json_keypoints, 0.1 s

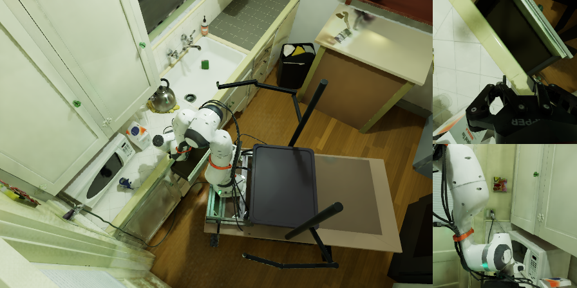R 366 -186 67, -3 -30 -95, -41 87 -27, 54. Camera -25 549 1644, 5 -46 -89, -99 -11 0
{"arm": {"points": [369.3, -149.9, 180.8, 381.2, -218.6, 76.4, 351.3, -154.3, 56.6]}}

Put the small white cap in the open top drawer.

{"arm": {"points": [433.1, -166.1, 184.1, 444.7, -232.2, 78.0, 448.6, -160.8, 59.6]}}
